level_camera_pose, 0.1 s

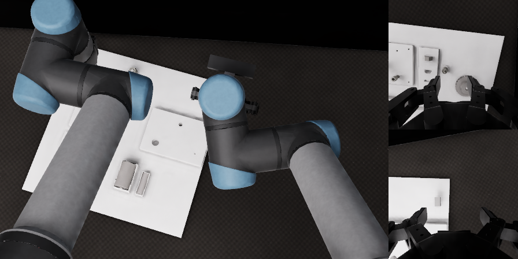R 69 1017 363, 9 95 30, 97 -1 -26, 85. L -231 997 410, 0 100 0, 17 0 98, 44. Camera 1111, 0 96 28, 100 0 0
R517754341509595530597499474085 L442749353500600500517500598044

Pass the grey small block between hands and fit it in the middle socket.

R509762343508594534598500479085 L442749353500600500517500599044
